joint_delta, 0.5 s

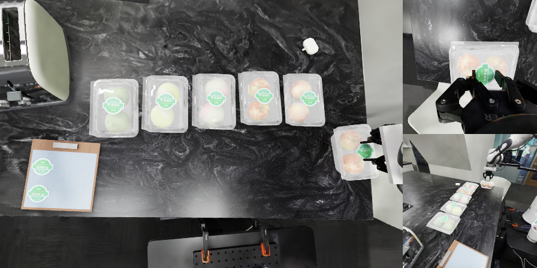R joints -45 19 4 -113 -3 132 48, 459 -401 98, -1 0 -100, 100 3 -1, 48. Camera 461 173 700, 12 -11 -99, -6 -99 11

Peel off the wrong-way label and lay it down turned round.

R500500500494499501500466
